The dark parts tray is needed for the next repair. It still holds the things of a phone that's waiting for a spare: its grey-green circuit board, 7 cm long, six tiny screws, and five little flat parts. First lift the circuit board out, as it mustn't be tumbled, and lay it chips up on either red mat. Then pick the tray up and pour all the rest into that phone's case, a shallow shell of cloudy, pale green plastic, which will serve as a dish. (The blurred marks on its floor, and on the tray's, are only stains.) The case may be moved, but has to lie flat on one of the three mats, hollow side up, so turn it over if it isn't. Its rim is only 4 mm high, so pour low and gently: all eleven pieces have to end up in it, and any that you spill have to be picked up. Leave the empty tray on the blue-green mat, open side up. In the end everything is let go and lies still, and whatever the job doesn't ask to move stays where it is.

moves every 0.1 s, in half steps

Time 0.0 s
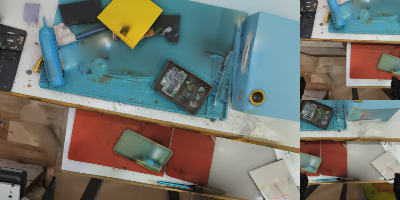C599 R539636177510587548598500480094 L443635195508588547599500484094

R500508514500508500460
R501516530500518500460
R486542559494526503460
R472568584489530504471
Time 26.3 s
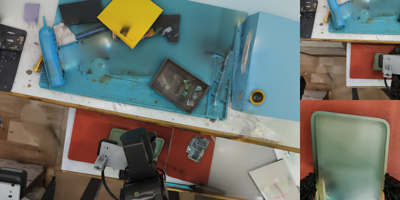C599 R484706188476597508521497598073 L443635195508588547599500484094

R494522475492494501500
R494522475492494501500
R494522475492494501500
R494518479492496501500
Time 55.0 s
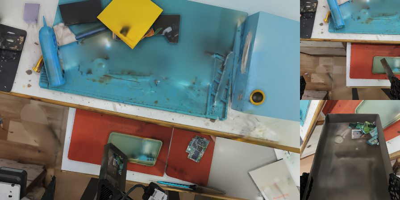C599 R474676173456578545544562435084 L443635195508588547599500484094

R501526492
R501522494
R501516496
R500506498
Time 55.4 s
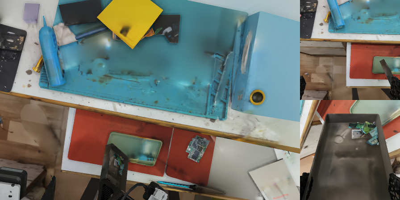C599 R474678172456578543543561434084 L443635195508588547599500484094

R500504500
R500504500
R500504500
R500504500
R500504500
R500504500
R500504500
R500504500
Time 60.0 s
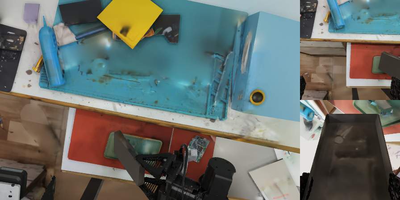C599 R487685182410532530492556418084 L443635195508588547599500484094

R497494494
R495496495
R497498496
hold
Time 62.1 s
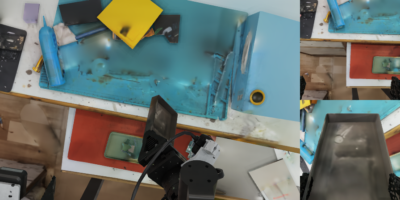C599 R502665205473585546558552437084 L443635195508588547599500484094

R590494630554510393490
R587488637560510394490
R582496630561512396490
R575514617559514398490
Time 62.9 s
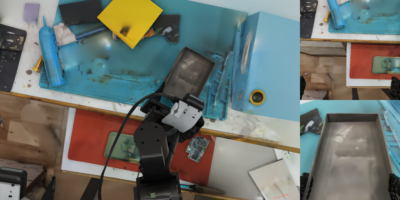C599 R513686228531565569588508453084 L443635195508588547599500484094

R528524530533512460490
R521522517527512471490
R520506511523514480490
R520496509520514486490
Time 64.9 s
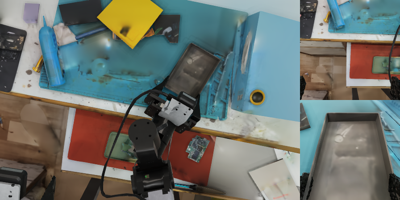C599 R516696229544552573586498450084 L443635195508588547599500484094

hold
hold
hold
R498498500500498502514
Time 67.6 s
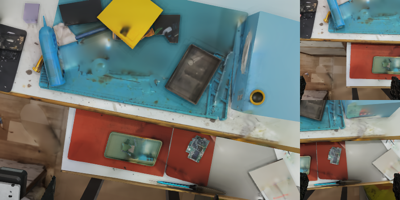C599 R540642179513589544597498475093 L443635195508588547599500484094

R505444473509490503500
R494464487508490501500
R489476496506490501500
R492478499508492501500
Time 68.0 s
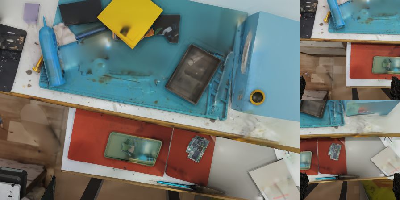C599 R540639176511589544597499477093 L443635195508588547599500484094

R494476503510494498500
R497476505510494498500
R499478504510496498500
R498482502508496499500
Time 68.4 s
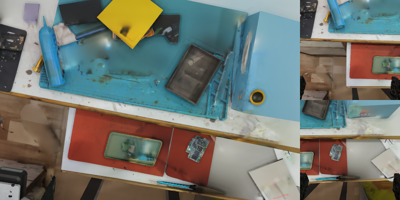C599 R539637177510588546598500479093 L443635195508588547599500484094

R498488500506498499500
R498492500
R500494500
R502496502
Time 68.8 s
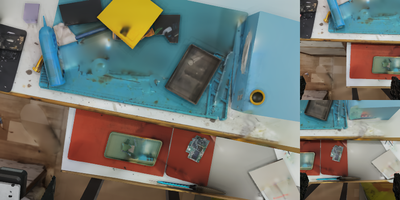C599 R539636176509587548598500480093 L443635195508588547599500484094

R503498504
R503500504
R503500504
R503500504
R503500504
R503500504
R503500504
R503500504
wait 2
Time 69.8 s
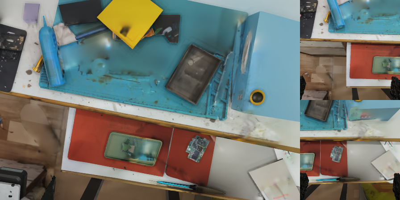C599 R539636177510587548598500480093 L443635195508588547599500484094

hold
hold
hold
hold
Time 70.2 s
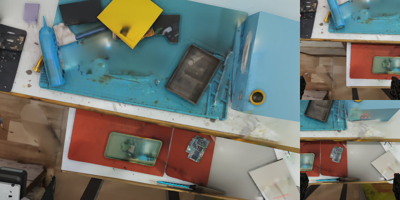C599 R539636177510587549598500480093 L443635195508588547599500484094

hold
hold
hold
hold
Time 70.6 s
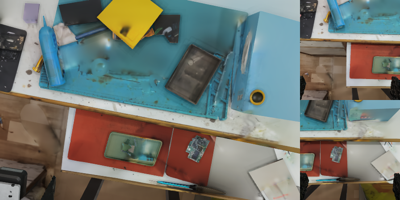C599 R539636177510587549598500480093 L443635195508588547599500484094

hold
hold
hold
hold
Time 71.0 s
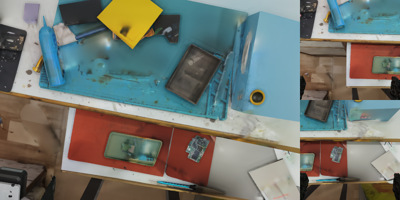C599 R539636177510587549598500480093 L443635195508588547599500484094

done
